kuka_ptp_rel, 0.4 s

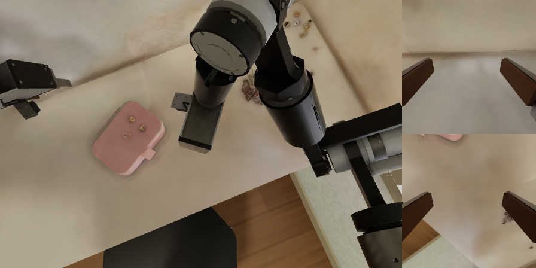R joints 159 -98 -120 -88 48 140 -14, 399 -130 146, 4 8 -100, 96 -26 1, 74. L joints 31 91 114 101 -24 -134 -57, 467 203 121, 35 -5 -94, -29 94 -16, 74. Camera 281 -143 620, 18 3 -98, 2 -100 -3

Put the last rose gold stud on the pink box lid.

END
